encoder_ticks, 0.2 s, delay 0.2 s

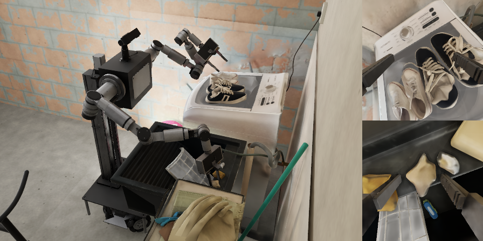R joints -23 80 39 -44 37 82 46, 626 -288 18, 29 -11 -95, -36 -93 0, 60. L joints -149 -81 118 -140 -17 142 -12, 473 378 367, 79 1 -62, -28 -88 -37, 92. Camera 870 -1474 1223, -28 78 -56, 94 34 0
1785,2962,2487,1548,2465,2983,2570,60,353,1128,3385,453,1850,3658,1906,92

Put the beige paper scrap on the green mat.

1782,2964,2488,1552,2462,2979,2567,60,353,1128,3385,453,1850,3658,1906,92
